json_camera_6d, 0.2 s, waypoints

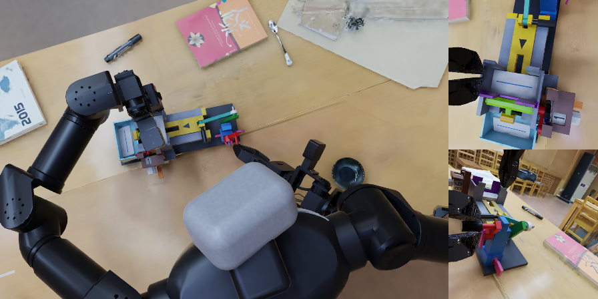R 39 -4 1303, -70 -50 51, 58 1 81, 15. L -189 -105 1303, 6 9 99, -93 36 2, 3. Camera 1403, 0 -16 -99
{"right": {"position": [0.039, -0.004, 1.303], "rotation": [0.408, -0.868, -0.282, 0.584, 0.011, 0.811], "gripper": 0.015}, "left": {"position": [-0.189, -0.105, 1.303], "rotation": [0.353, 0.930, -0.105, -0.934, 0.357, 0.023], "gripper": 0.003}}

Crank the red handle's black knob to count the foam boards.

{"right": {"position": [0.018, 0.000, 1.297], "rotation": [0.407, -0.868, -0.285, 0.573, -0.001, 0.820], "gripper": 0.000}, "left": {"position": [-0.190, -0.098, 1.310], "rotation": [0.355, 0.929, -0.107, -0.933, 0.359, 0.016], "gripper": 0.002}}
